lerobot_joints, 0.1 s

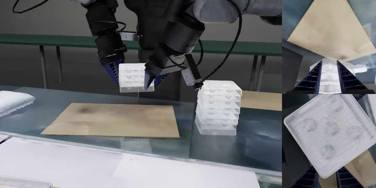R joints -55 -72 70 -140 -58 58 -81, 233 -105 122, 10 41 -91, 97 -24 -1, 34. L joints -58 43 -54 -97 91 76 -25, 284 7 124, -26 -41 -87, 85 -53 0, 37. Camera 942 138 318, -92 -23 -31, -24 97 1
{"right_j1.pos": -54.6, "right_j2.pos": -71.9, "right_j3.pos": 70.1, "right_j4.pos": -140.0, "right_j5.pos": -58.4, "right_j6.pos": 57.8, "right_j7.pos": -81.3, "right_grip.pos": 33, "left_j1.pos": -57.6, "left_j2.pos": 43.2, "left_j3.pos": -54.3, "left_j4.pos": -96.8, "left_j5.pos": 90.8, "left_j6.pos": 75.9, "left_j7.pos": -25.4, "left_grip.pos": 35}

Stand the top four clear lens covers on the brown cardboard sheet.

{"right_j1.pos": -51.6, "right_j2.pos": -76.3, "right_j3.pos": 71.3, "right_j4.pos": -138.1, "right_j5.pos": -58.8, "right_j6.pos": 51.8, "right_j7.pos": -87.7, "right_grip.pos": 30, "left_j1.pos": -58.2, "left_j2.pos": 38.2, "left_j3.pos": -56.2, "left_j4.pos": -93.5, "left_j5.pos": 88.1, "left_j6.pos": 73.8, "left_j7.pos": -26.9, "left_grip.pos": 31}
